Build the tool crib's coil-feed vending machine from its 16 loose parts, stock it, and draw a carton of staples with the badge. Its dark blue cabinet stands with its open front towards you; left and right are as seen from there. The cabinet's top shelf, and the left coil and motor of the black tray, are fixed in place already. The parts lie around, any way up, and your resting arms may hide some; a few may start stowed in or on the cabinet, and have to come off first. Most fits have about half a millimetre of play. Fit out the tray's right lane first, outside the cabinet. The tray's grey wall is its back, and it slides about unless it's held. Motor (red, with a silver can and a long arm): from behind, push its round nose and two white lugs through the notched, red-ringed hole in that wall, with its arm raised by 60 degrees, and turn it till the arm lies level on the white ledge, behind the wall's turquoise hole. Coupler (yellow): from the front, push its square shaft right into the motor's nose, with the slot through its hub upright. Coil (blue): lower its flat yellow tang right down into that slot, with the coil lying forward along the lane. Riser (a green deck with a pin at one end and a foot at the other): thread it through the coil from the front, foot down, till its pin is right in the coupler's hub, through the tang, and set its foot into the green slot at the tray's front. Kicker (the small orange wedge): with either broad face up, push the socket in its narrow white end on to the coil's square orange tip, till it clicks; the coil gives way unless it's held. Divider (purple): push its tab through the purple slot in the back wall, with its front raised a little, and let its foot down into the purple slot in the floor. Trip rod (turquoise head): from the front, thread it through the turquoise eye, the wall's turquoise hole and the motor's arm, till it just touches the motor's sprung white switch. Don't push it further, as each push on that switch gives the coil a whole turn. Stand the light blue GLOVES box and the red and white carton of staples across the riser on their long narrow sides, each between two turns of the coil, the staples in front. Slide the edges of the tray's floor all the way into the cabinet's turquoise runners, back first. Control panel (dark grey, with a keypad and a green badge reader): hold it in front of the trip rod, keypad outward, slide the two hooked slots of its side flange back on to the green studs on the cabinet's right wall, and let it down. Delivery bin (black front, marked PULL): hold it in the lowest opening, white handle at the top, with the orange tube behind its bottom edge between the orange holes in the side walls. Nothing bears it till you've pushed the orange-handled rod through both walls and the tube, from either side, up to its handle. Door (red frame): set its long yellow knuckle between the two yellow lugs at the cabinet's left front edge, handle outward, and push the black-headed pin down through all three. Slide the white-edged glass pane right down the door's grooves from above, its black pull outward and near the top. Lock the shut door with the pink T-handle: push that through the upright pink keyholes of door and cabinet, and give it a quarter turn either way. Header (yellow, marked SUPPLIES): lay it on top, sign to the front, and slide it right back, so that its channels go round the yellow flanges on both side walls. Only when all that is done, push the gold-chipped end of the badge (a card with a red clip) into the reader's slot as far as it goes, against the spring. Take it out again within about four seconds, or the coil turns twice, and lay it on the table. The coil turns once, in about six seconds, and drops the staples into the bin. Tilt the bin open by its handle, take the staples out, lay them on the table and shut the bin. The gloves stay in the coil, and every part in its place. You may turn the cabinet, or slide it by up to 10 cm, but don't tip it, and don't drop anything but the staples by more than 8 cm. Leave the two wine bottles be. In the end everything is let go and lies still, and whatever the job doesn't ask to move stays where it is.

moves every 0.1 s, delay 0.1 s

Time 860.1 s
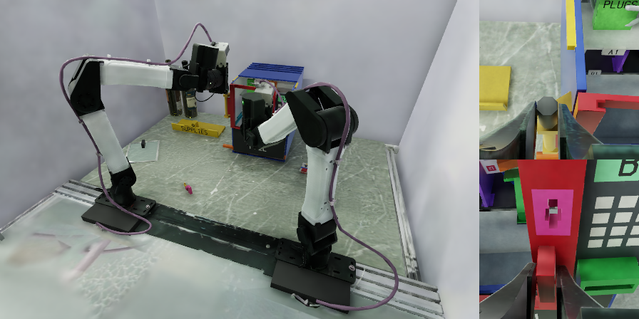C536 R527609468538502592592500462010 L489588486533522592594499466012

L499538505493499506490
L499541505493499506490
L499541505493499506490
L499541505492498506490
L499540505492498506490
L499541505492498507490
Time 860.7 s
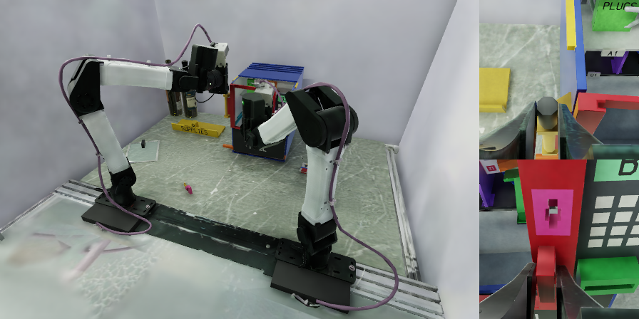C536 R527609468538502592593500462010 L489588486534520592594499466012

L499540505492498507490
L499540505492498507490
L499540505492498507490
L499540505492498507490
R501500502500499500491 L499534504493499505514
R502500503 L500528504494499504512
R502500504500498500491 L500523503495499504511
R502500504 L500505502498499500500
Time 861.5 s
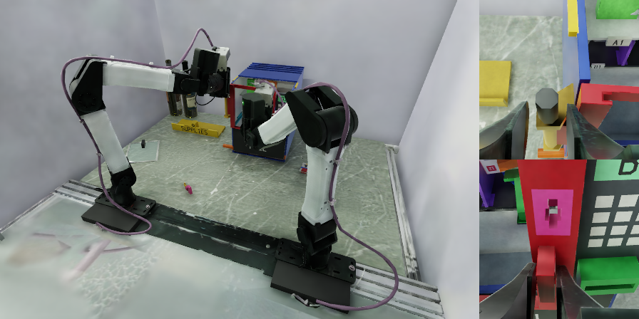C536 R527609468538502592593500462010 L489592487533523592594500466024

R502500505500497500491 L500502501499500500500
R502500506500496500491 L500500501
R502500506500496500491 L500498501
R503500508500495500491
R503500510500493500491
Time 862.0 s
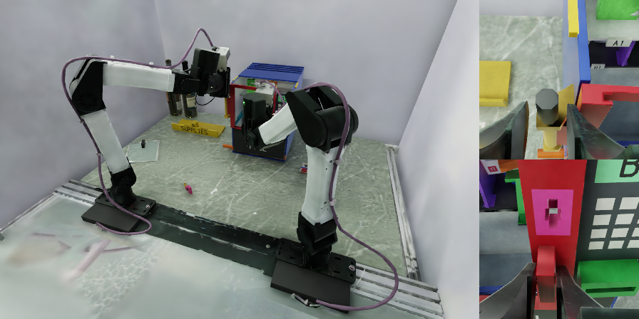C536 R527609469537502593593500463010 L489592487533523592594500466024

R503500509500493500491
R502500507500495500491
R502500505499496500491
R502500505499496500491
